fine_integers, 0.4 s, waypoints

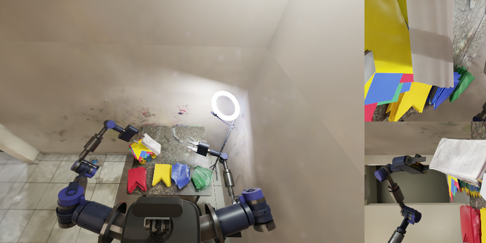R 554 -140 238, 34 94 -1, 0 -1 -100, 85. L 616 299 212, 3 -66 -75, 31 -71 63, 84. Camera -96 -66 1356, 63 -1 -78, 1 -100 2
55417,-13981,23836,-15671,2726,-2775,8490,61585,29856,21199,23954,3872,-1108,8379

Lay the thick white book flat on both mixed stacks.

55411,-13978,23829,-15673,2729,-2773,8349,62005,26883,18464,24091,4247,-1409,8419
